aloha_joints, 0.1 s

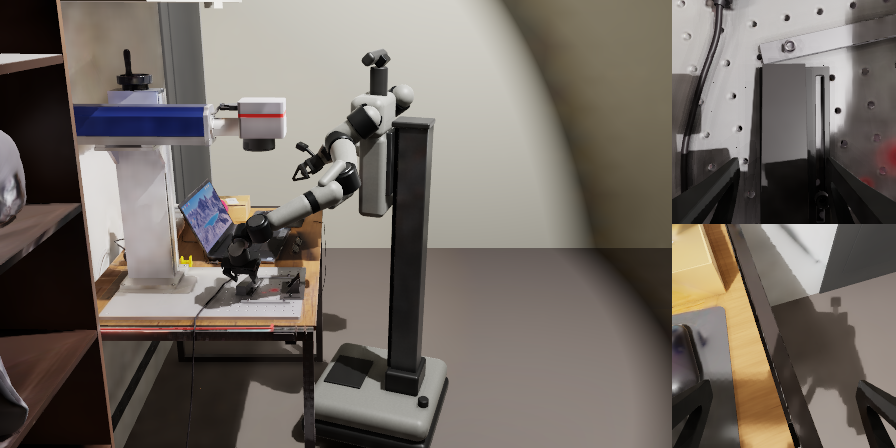R joints 35 42 23 -149 52 52 20, 438 -271 142, 78 0 -63, 0 -100 0, 89. L joints 39 77 37 -77 11 -37 -81, 281 537 50, 7 -41 -91, -99 -15 0, 55. Torso joints 678. Base. Camera -525 2032 838, 31 -89 -34, -94 -33 0
[0.687, 1.336, 0.643, -1.348, 0.195, -0.646, -1.420, 0.61, 0.614, 0.726, 0.400, -2.606, 0.914, 0.911, 0.341, 0.99, 0.678, 0.000, 0.000, 0.000]

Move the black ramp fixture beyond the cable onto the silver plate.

[0.681, 1.356, 0.602, -1.341, 0.198, -0.650, -1.388, 0.62, 0.614, 0.726, 0.400, -2.606, 0.914, 0.911, 0.341, 0.99, 0.678, 0.000, 0.000, 0.001]
